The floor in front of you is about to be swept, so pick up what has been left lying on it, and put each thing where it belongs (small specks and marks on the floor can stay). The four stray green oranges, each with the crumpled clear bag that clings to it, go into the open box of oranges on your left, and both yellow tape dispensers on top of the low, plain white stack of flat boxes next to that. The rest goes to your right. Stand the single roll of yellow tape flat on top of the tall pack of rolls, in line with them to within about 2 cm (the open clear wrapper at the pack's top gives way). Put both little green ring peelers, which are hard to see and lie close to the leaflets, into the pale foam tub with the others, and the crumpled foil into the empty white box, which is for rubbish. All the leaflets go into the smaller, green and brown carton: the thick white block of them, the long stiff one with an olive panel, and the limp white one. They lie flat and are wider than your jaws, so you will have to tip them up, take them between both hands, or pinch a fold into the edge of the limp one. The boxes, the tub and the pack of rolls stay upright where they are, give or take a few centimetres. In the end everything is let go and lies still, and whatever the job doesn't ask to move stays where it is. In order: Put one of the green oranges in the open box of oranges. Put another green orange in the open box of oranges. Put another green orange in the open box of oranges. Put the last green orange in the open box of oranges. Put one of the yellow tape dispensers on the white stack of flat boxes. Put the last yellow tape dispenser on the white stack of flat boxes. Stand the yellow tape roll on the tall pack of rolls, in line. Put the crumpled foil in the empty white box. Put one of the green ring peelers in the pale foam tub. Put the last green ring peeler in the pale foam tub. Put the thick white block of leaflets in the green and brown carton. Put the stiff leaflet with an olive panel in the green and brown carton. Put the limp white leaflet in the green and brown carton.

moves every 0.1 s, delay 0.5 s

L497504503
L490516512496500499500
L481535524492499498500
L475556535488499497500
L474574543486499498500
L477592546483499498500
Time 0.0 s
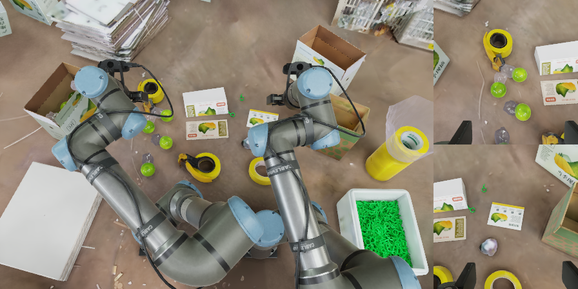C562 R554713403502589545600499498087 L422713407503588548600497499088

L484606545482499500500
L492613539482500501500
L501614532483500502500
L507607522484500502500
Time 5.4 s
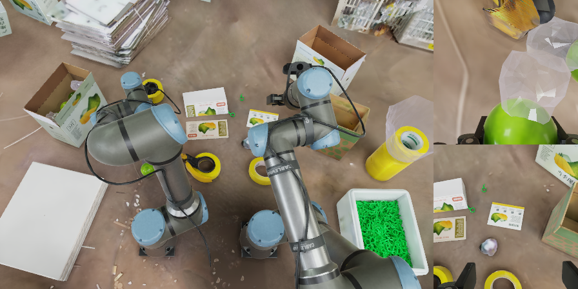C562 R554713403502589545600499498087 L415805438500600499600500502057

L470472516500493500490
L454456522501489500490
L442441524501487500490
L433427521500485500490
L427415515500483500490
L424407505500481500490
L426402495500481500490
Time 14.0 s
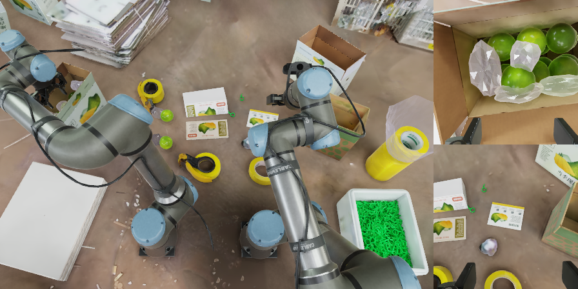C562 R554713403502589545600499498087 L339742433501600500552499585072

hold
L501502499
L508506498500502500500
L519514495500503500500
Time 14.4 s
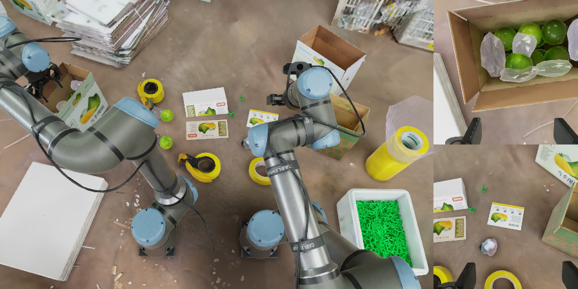C562 R554713403502589545600499498087 L341735430500600500552499585072

L531521492500506500500
L541528487500507500500
L549534483500509500500
L557540478500509500500
L563546473500510500500
L567550468500511500500
L570555463500511500500
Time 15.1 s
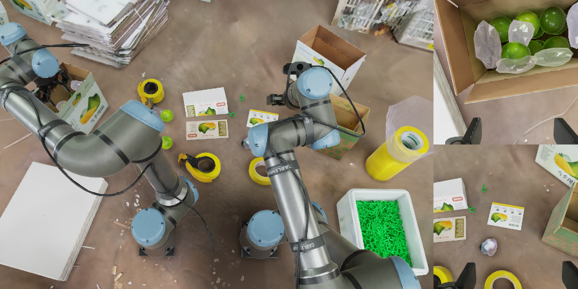C562 R554713403502589545600499498087 L350741428501600500557499582072

L571556459500511501500
L571558456500511501500
L568557454500511500500
L563555454499510500500
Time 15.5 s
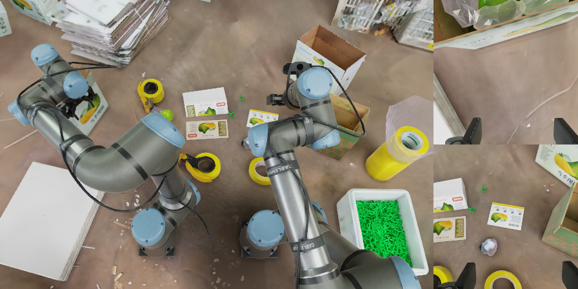C562 R554713403502589545600499498087 L372757418501600500567499575072

L557551455499509500500
L550545459500508500500
L541538465500507500500
L531529473500505500500
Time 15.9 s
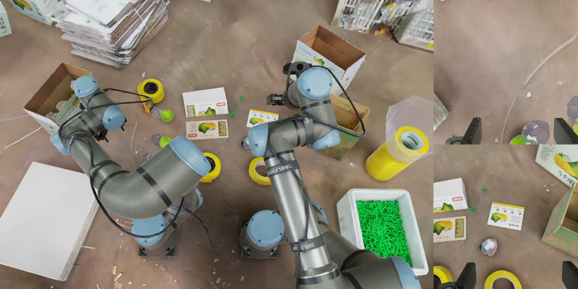C562 R554713403502589545600499498087 L397778402500600500576500565072

L519518483500503500500
L508508492
L502502498
hold
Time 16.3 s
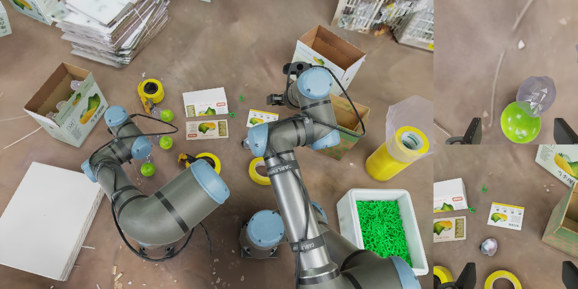C562 R554713403502589545600499498087 L416795387500600500582500557072

hold
hold
hold
L500506501500500500508
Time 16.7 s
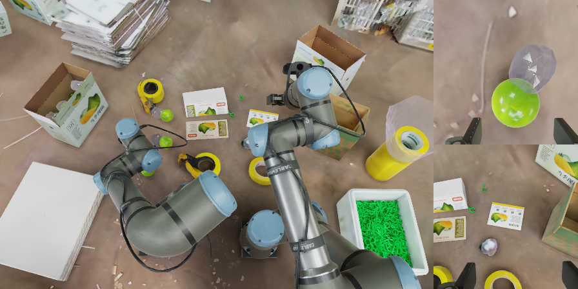C562 R554713403502589545600499498087 L420799383500600500584500554072

L499511503500500500508
L499516503500500500507
L499516503
L500516501
L500516501
L501517500
L500517500
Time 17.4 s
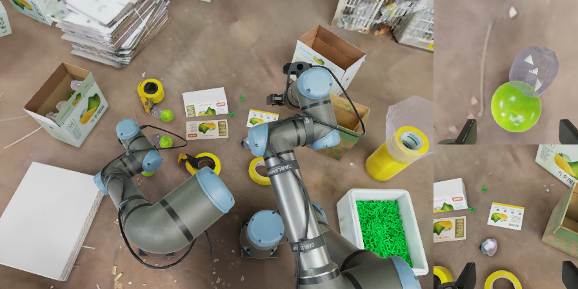C562 R554713403502589545600499498087 L420802383500600500584500554080

L501516499
L500515500
L501513500
L500512500
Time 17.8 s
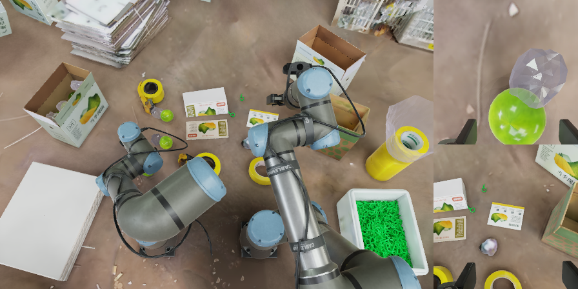C562 R554713403502589545600499498087 L420808384500600501584500554080

L501507499
L500504499
L500500500499500500460
L500499500499500500460
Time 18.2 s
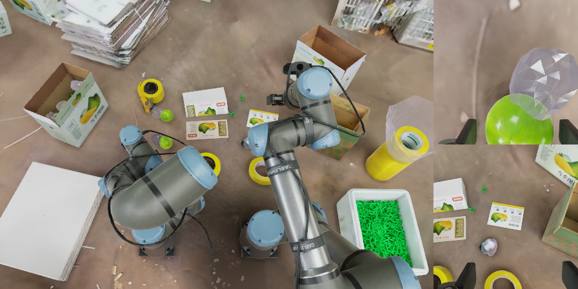C562 R554713403502589545600499498087 L419813384500600500584500554080

L500498500500500500460
L500499500500500500460
L500499500500500500460
L500500500500500500460
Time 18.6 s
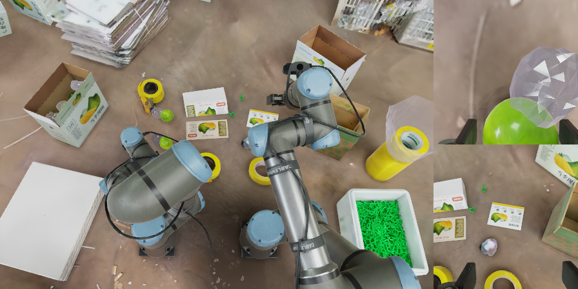C562 R554713403502589545600499498087 L420815384500600500584500554079

L500495500500500500460
L500490501
L500486501
L500486501
